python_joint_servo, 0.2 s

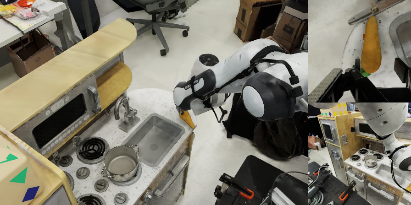R joints -25 68 -5 -77 14 161 -15, 666 -374 139, 23 -12 -97, 40 92 -2, 58. Camera 230 404 1045, 45 -56 -70, -78 -63 0
arm.servo_j([-0.430, 1.189, -0.092, -1.342, 0.240, 2.806, -0.263])
arm.gripper.move(0.058)

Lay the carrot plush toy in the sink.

arm.servo_j([-0.455, 1.330, -0.078, -1.166, 0.220, 2.781, -0.296])
